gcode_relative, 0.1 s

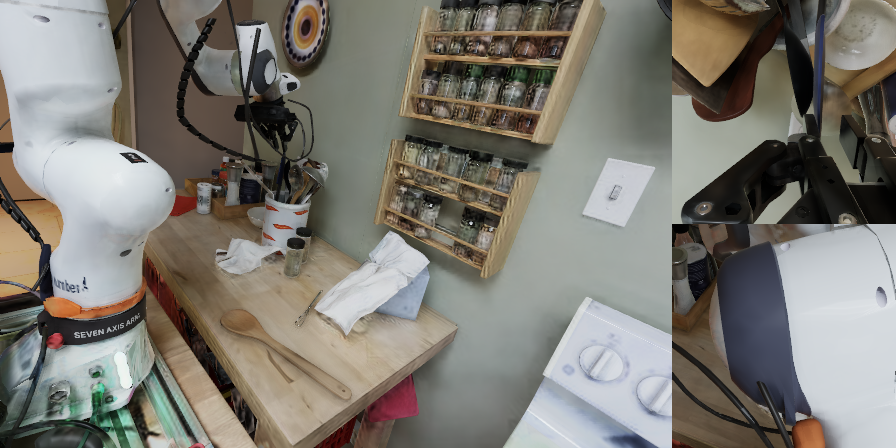R 525 312 322, 49 19 -85, -54 83 -13, 23. Camera -82 -529 495, 69 63 -36, 71 -68 18

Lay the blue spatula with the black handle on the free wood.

G91 G1 X1.4 Y0.4 Z-2.9 A0.0 B0.0 C0.0 S23.5
